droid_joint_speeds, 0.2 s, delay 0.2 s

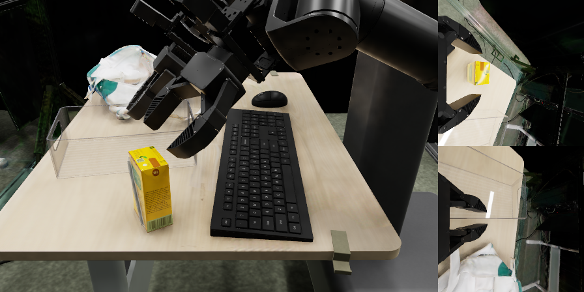R joints -51 -6 77 -71 -88 20 -53, 539 99 62, 64 17 -75, 19 -98 -6, 28. L joints 7 14 11 -125 53 58 52, 455 362 120, 66 35 -67, 47 -88 1, 90. Camera 370 847 378, 0 -88 -47, -100 0 0

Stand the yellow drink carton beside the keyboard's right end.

[0.00, 0.00, 0.00, 0.00, 0.00, 0.00, 0.00, 0.69, 0.00, 0.16, -0.19, 0.32, -0.06, -0.37, -0.14, 0.09]
